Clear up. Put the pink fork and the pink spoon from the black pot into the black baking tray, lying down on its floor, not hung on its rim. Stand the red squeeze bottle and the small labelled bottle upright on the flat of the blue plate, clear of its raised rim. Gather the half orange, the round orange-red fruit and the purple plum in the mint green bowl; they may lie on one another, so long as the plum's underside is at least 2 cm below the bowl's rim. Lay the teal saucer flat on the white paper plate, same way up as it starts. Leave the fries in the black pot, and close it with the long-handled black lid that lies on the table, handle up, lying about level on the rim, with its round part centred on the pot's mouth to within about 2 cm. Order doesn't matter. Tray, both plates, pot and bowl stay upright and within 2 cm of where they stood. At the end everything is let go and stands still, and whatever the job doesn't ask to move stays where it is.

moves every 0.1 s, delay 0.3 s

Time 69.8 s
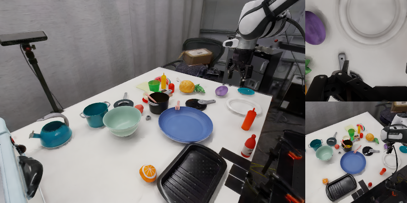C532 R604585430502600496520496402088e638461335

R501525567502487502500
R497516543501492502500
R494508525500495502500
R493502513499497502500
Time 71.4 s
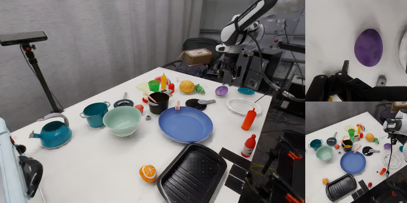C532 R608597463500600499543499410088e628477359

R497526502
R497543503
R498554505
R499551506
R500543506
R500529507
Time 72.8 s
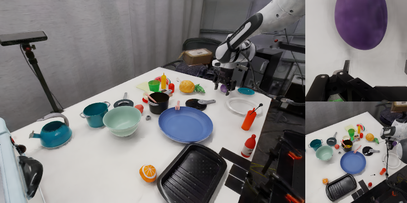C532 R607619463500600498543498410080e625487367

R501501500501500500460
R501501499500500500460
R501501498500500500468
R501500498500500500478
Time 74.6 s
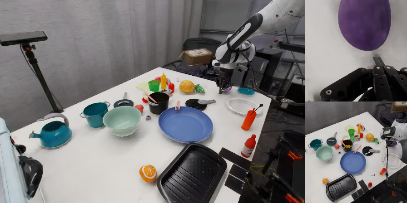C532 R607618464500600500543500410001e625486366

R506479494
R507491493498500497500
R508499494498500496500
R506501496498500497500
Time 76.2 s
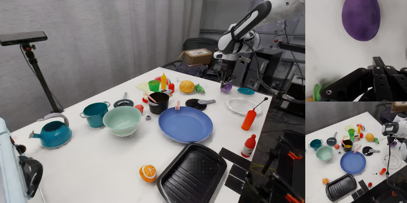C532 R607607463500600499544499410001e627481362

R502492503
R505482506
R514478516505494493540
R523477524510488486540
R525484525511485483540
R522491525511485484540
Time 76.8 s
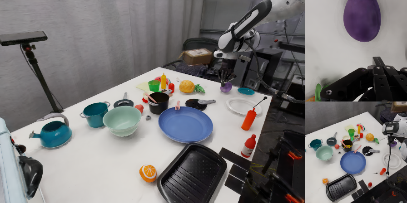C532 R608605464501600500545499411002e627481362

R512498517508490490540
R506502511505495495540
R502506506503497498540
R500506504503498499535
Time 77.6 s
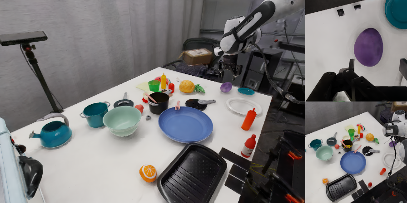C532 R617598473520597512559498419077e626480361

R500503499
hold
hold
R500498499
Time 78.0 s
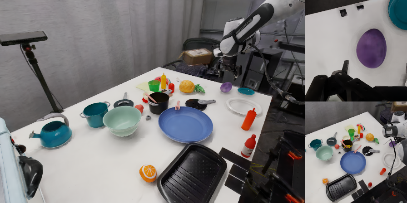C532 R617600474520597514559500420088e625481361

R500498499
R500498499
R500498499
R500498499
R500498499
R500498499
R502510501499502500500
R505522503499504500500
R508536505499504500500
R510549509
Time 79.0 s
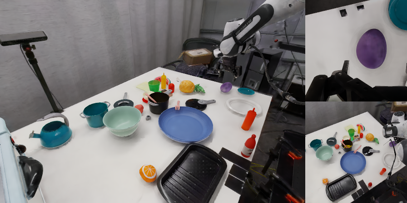C532 R617600474520597515559500420088e625481361

R508548511
R505543511
R500532511
R497522511
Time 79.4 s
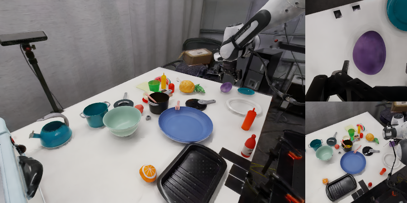C532 R620607473521597514557499418088e624484363

R495514511500501503500
R494510510500501503500
R493508509500501503460
R494508508500501503460
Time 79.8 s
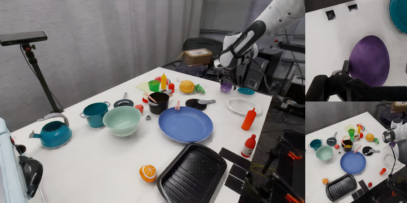C532 R623615474523596514557498418088e623488367

R494509507500501503460
R494509507499501503460
R496508506499501502460
R497506505499500502460
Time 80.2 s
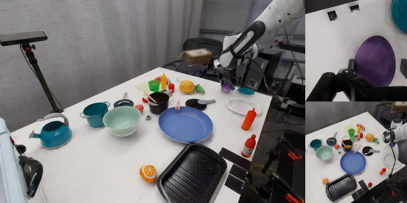C532 R622615475522596514557499418069e623488367

R498505502499500501460
R499505499499499500460
R500505498499499500460
R500505497
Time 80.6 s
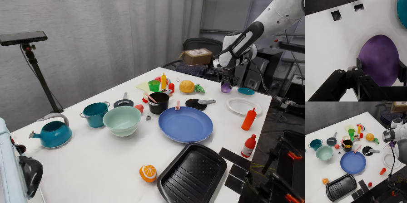C532 R621616477520597514556501417053e624490368

R500505497
R500505497
R500505497
R500495497
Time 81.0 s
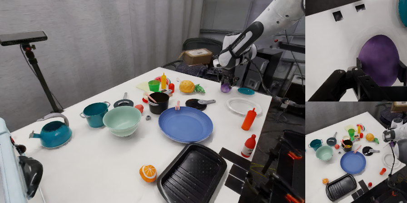C532 R621616477520597514556501417053e624490369

R500485497
R500472497
R500460497
R501462495
R502468494
R504477492
R505484492
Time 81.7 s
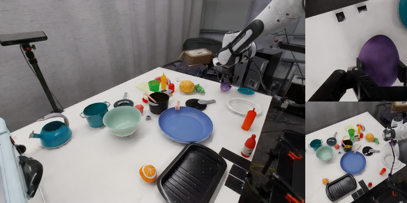C532 R620613478519597514556501417053e624489368

R505487491
R505487492
R505487492
R505489493
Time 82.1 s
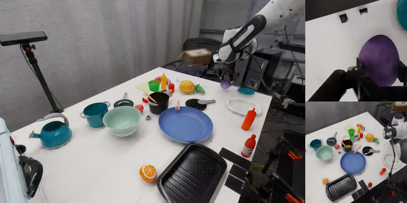C532 R620609478519597514556501417053e625487367

R504493494
R503497496
R502500498
hold
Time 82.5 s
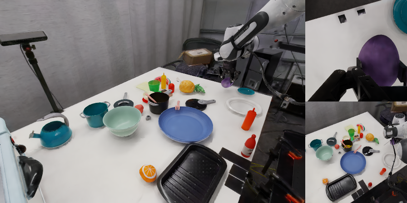C532 R620606477519597514556501417053e626485366

R499502502
R498501503
R499501503
R499501503
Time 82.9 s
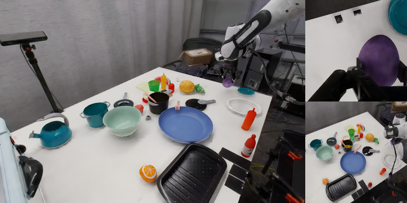C532 R621606475519597513557500417053e626484365

R500501503
R500502503
R500502503
R499502503
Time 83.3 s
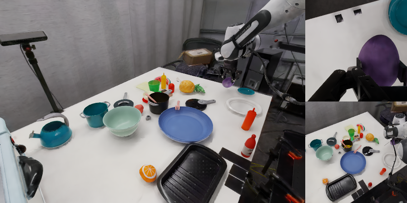C532 R621605475520597513557500418053e626484364

R491487499
R483473494
R462466481500502501490
R444463467499503502490
R430470455499505503490
R425479447498505504490
R425487443498507505490
R427492443498508506490
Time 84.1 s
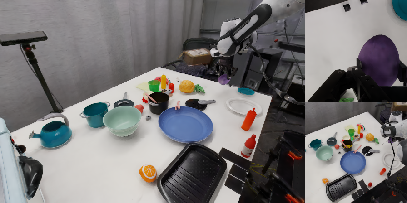C532 R609598473519597515556502417053e624481360

R429493445498508507490
R430492446498509507490
R429491446498510508490
R428491446497510508490
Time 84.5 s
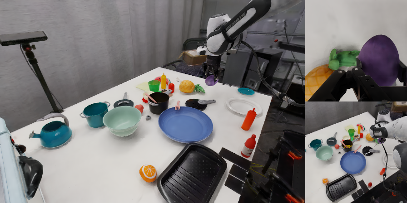C532 R584595459515598514551505414053e619477352

R427491446497511509490
R426491446496511509490
R425491448496511509490
R424491451496511509490
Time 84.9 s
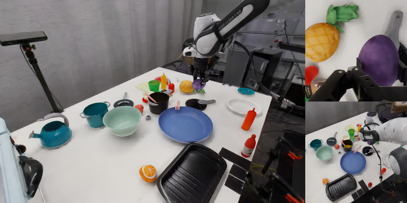C532 R561594445509599514543508410053e615476347

R423491453496511509490
R421492455496511509490
R420494456496511509490
R419497457495511508490
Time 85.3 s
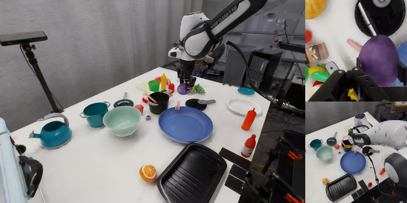C532 R538592429502599512534511406053e610476342

R418498458495511507490
R417499459495510507490
R416499459495510506490
R416499459495509506490
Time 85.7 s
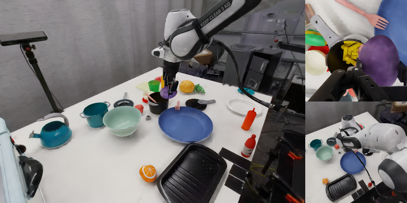C532 R515589414494599511523512404053e605478339

R415501459495508506490
R415504459495508505490
R421518463496506504490
R426531468496505503490
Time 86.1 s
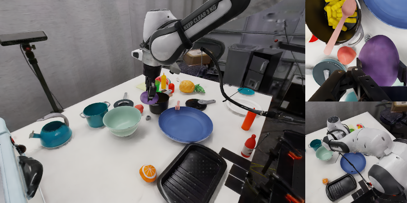C532 R491588401488599509515511402053e596485336

R446549480496504502490
R463562491497503501490
R478557500497502500490
R486546504498502501490
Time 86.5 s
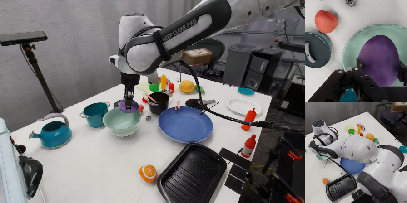C532 R470592388484598508509510401053e586497334

R488530505498502502490
R490519504498502503490
R492511504498502503490
R493508504498501502490
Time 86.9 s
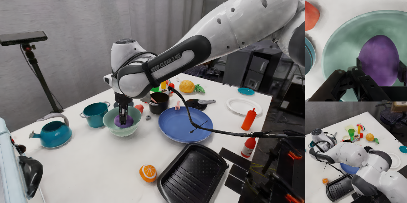C532 R465609385486599508509509401053e580510335

R495505503497501502522
R495504503497501502522
R496503502497501502522
R496502502497501502514
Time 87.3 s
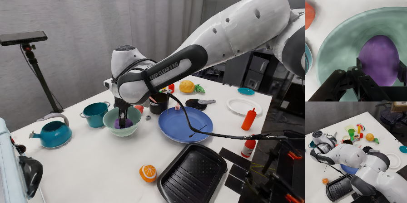C532 R464613386486599508508510401053e579514336

R496502501497501502500
R496502501497501502500
R496502501498501502500
R497501501
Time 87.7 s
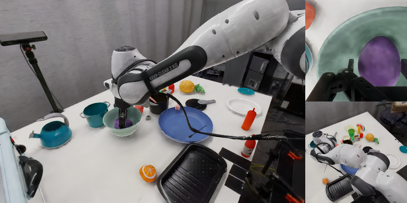C532 R464614386485599508508510401075e579515336

R498501500
hold
hold
hold
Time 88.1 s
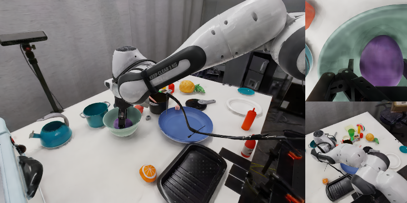C532 R463614387484598507507508401075e579516337

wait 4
R502484502
R503469503
R513450514499501499500
R525435524499502498500
R540435538497508498486
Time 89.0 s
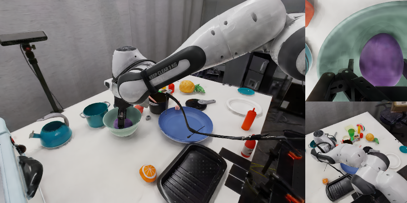C532 R462613387483598507507508401075e579515337

R552442547495514498486
R562457552494519498475
R567469554493522498485
R567477552493522498477
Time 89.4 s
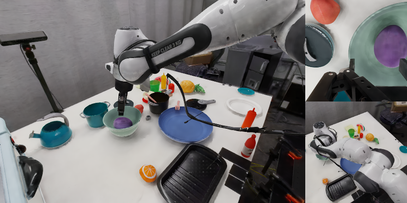C532 R464597396481598507503508400066e583508339

R565480549493521497487
R556487537495515497490
R546493527496510497500
R531497510497506497500
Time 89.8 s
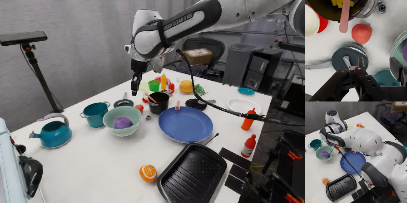C532 R480587416480598506484503401043e590500346

R520499498498503497500
R514498491498502497500
R512497489499501497500
R511496490499501497500
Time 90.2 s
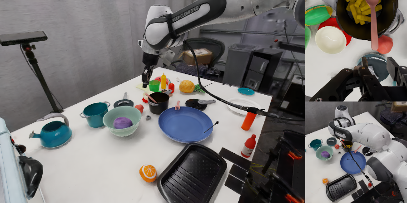C532 R490585427481598505474500403036e594497350

R512496491499502497500
R511496493499502498500
R510498496
R507499498
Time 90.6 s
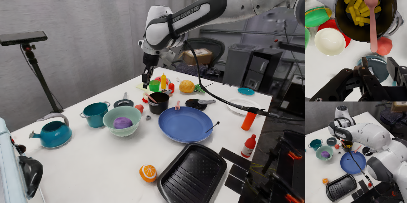C532 R491585426481598505474500403036e595496349

R503501499
hold
R498502501
R497501501
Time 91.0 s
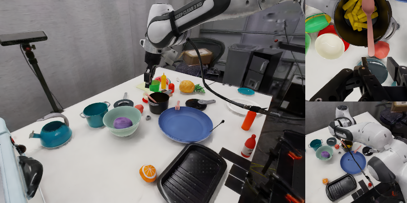C532 R493584425483598504473499404036e596493348

R497501502
R497500502
R497500503
R498500503
R497500502
R497500502
R495513504
R493525505500499500500
R491532505
R489535506
R489530506
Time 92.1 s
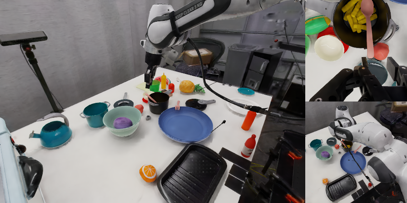C532 R494585424484599504473499404036e596494348

R489525505
R489519504
R489515504
R490511503
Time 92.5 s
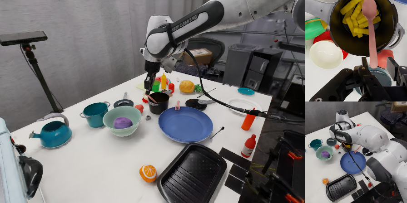C532 R493594425485599504473499404036e594498349

R491509503
R492506502
R493505502
R493503502500499502464
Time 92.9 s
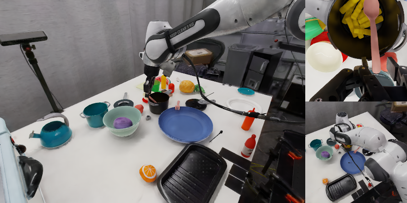C532 R492598425485599504473500404036e592501350

R493503502500499502464
R493503501500499502468
R494503501500499502479
R495503501500499502487
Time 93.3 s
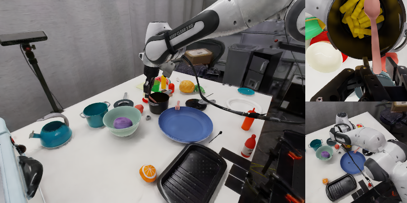C532 R492599426485599504473500404027e592502350

R496504501500499501487
R498504501500499501487
R499503501
R501503501
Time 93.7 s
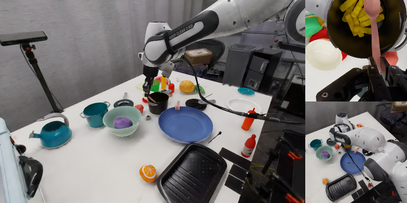C532 R491599426484599505473500404013e592502350

R501503500
R501503500
R502496500
R503488499
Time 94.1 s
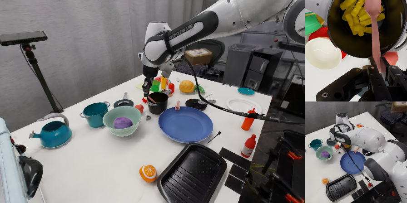C532 R490599426483598504473500404013e592503351

R502468499
R502448499
R503433498
R506425496
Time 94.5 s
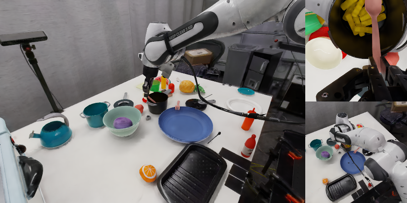C532 R490599426483598505474500403013e592502351

R509442495
R510462495499501497490
R511481496499501497490
R511491496499502496490
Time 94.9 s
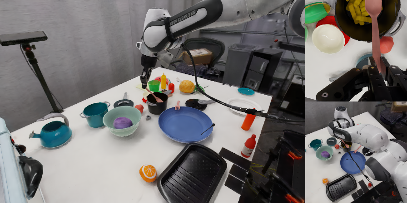C532 R488585427481598505475500403013e593500350

R510492497499502497490
R510492497500502497490
R508491498500502497490
R507491497
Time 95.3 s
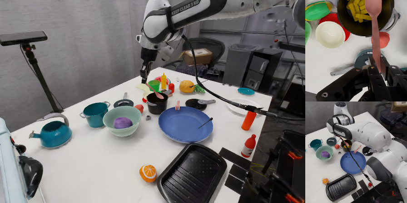C532 R488580427481598504475499403013e594497350

R505493497
R502496498
R501499499
R501502499
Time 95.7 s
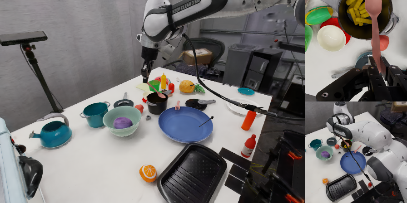C532 R490578426483598504474500404013e595497350

R501503499
R501502499
hold
hold
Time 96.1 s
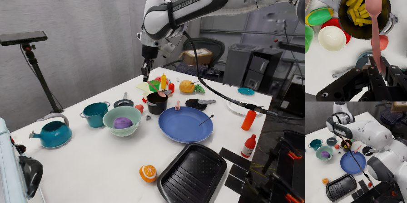C532 R490577426484599504473500404013e595496349

hold
hold
hold
hold
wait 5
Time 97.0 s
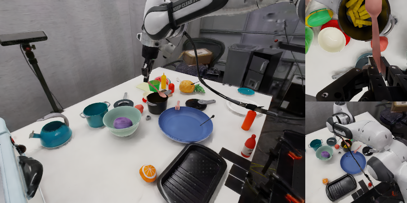C532 R491577426484599504473500404013e595496349

hold
R504498484500499500490
R509496467
R518502443502493496490
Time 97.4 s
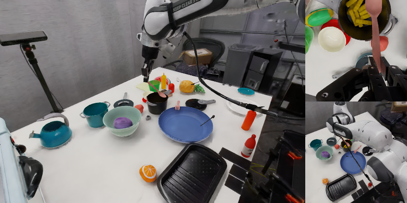C532 R491577426484599504473500404013e595495349

R526508425504489493490
R532514414505484490490
R536519409506481488490
R539521410506477486490
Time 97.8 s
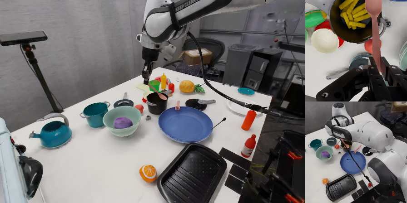C532 R492578418485599505477502403013e597489344

R539521413506475484490
R537520416505474483490
R534520417505472483490
R532519418503472482490
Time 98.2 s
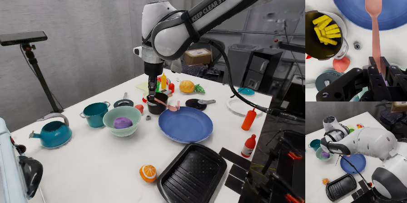C532 R500585391497599510498510400013e601478332

R532518419502471480490
R530517420501472480490
R528516422500473480490
R527517422499475481490
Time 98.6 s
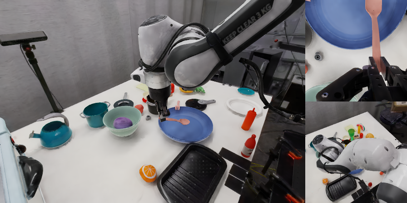C532 R509593365512598516527513404013e603473323

R525517423499477482490
R523521426499481485490
R520526428498484488490
R512531446498489492490
